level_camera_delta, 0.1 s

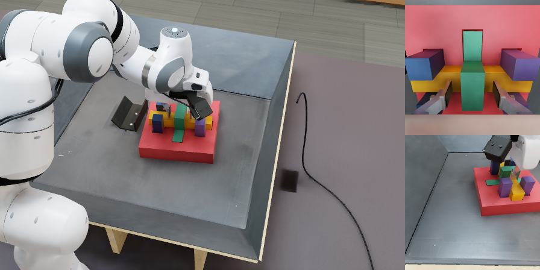R -70 982 962, 1 100 0, 99 0 -12, 63. Camera 1076, 0 75 66, 100 0 0

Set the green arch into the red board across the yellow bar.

R501488499499499501501
